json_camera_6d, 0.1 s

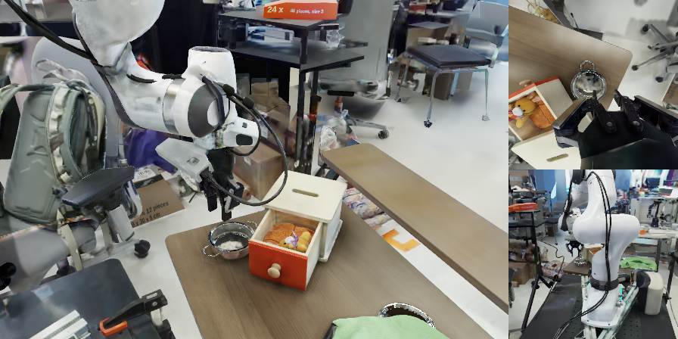R -75 88 889, 0 87 50, -68 -36 63, 40. Camera 601, 0 -86 -50
{"arm": {"position": [-0.075, 0.088, 0.889], "rotation": [-0.732, 0.342, -0.589, -0.682, -0.365, 0.634], "gripper": 0.040}}

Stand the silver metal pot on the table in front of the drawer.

{"arm": {"position": [-0.075, 0.096, 0.895], "rotation": [-0.732, 0.342, -0.589, -0.681, -0.366, 0.634], "gripper": 0.040}}
